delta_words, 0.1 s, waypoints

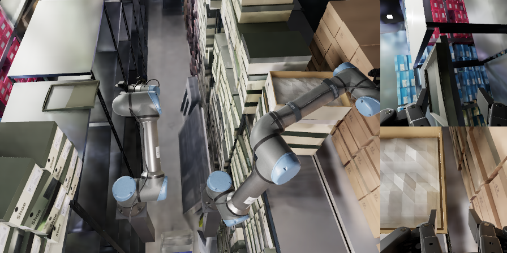R 750 926 799, 4 83 55, 100 0 -6, 40. L -479 1366 1249, -86 34 37, 32 94 -13, 61. Camera 1449, 0 82 57, 100 0 0

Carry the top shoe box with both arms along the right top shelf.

R left 6 down 5 away 36 tipnear 3 close 1 L right 77 up 41 near 20 tipnear 1 cw 2 tipright 8 open 1
